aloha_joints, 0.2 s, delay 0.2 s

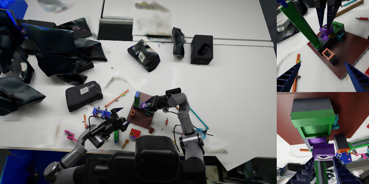R joints -44 -20 11 -83 -62 86 47, 437 -8 105, 7 61 -79, -95 27 13, 44. L joints 7 56 -20 -130 47 24 122, 357 124 120, 63 -64 -45, -78 -50 -38, 103. Camera 55 48 1298, 38 0 -93, 4 -100 2
[0.121, 0.979, -0.344, -2.269, 0.824, 0.421, 2.133, 1.00, -0.773, -0.353, 0.196, -1.442, -1.084, 1.507, 0.821, 0.42]

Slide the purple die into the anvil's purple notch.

[0.121, 1.002, -0.360, -2.279, 0.838, 0.413, 2.147, 1.00, -0.822, -0.355, 0.226, -1.364, -1.100, 1.457, 0.811, 0.00]
